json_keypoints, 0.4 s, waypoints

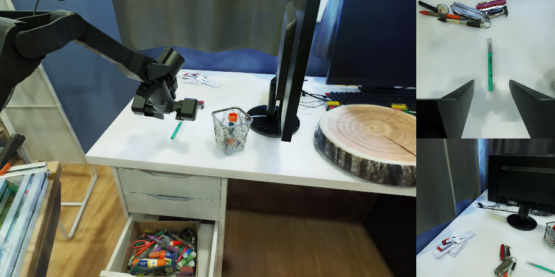R 399 393 75, 25 49 -84, 89 -46 0, 51. Camera 321 -310 489, 22 79 -57, 96 -27 1
{"arm": {"points": [368.5, 334.5, 175.7, 366.9, 409.3, 75.3, 430.3, 376.6, 75.3]}}

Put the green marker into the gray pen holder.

{"arm": {"points": [373.4, 340.9, 115.6, 379.6, 412.0, 15.4, 427.6, 387.3, 15.4]}}
